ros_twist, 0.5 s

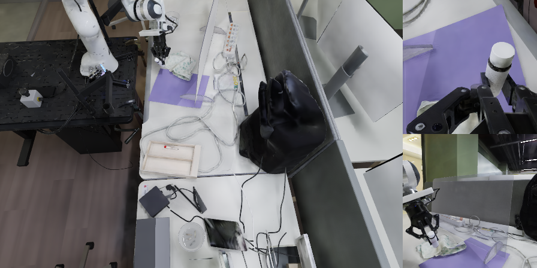R 341 -39 116, -2 -67 -74, -85 41 -34, 23. Camera 507 -1047 1150, 3 45 -89, 100 -7 0

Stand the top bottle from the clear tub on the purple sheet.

twist: {linear: {x: -0.032, y: -0.110, z: -0.036}, angular: {x: -0.17, y: 0.34, z: 0.34}}
gripper: {position: 0.000}
